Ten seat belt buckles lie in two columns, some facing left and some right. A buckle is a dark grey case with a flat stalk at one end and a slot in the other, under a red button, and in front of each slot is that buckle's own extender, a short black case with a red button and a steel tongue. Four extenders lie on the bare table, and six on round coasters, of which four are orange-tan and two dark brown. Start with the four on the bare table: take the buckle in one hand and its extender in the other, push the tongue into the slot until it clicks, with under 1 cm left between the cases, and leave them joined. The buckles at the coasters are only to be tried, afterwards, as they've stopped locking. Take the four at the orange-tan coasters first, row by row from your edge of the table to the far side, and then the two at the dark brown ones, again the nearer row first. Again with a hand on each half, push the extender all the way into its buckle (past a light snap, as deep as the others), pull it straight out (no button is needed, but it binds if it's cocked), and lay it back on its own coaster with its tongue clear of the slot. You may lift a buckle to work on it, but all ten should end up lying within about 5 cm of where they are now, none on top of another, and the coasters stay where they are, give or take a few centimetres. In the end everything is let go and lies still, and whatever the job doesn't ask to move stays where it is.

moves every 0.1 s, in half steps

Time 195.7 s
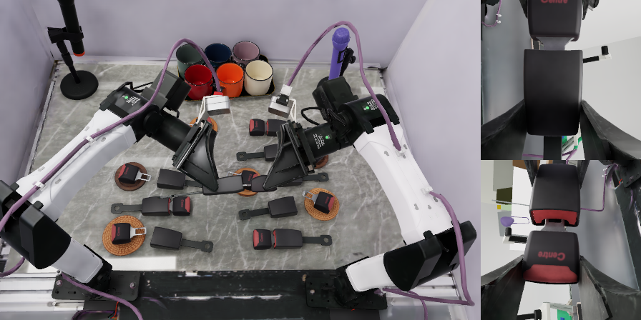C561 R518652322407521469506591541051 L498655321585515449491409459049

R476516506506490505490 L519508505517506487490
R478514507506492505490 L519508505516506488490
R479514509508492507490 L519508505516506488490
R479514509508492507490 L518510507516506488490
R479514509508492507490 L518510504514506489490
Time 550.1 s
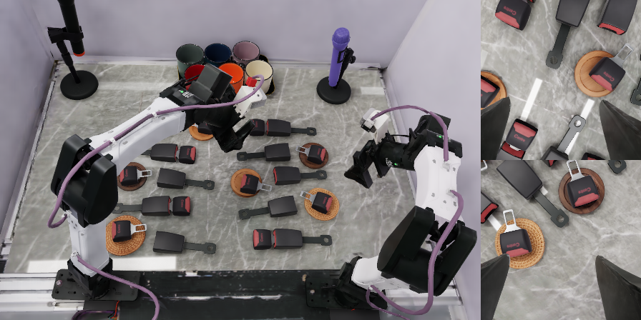C561 R584700363440564548563500578088 L507701381561574528542500409088

hold
hold
hold
hold
hold
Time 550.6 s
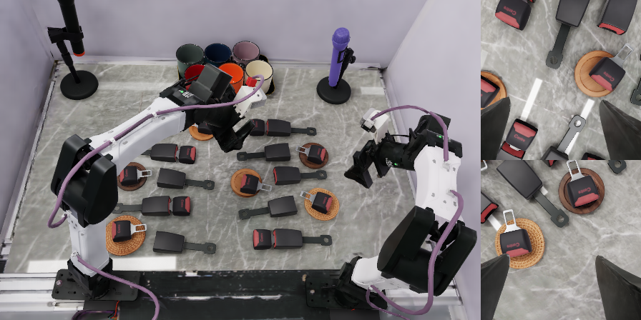C561 R584700363440564548563500578088 L507701381561574528542500409088

done
